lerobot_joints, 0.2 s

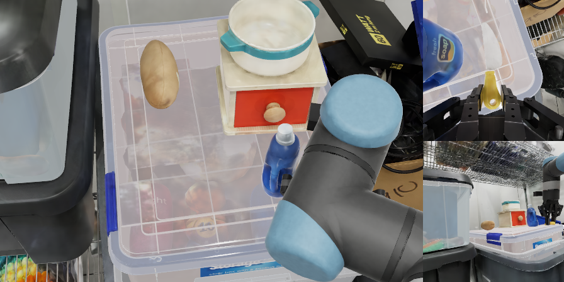R joints -211 -81 96 -116 -87 -15, 583 -180 278, 20 -6 -98, -27 -96 0, 25. Camera 152 11 999, 62 -5 -79, -7 -100 0
{"j1.pos": -211.2, "j2.pos": -81.3, "j3.pos": 95.5, "j4.pos": -115.9, "j5.pos": -86.8, "j6.pos": -15.2, "grip.pos": 29}

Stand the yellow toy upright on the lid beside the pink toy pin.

{"j1.pos": -211.3, "j2.pos": -81.9, "j3.pos": 95.3, "j4.pos": -115.5, "j5.pos": -86.5, "j6.pos": -15.3, "grip.pos": 0}
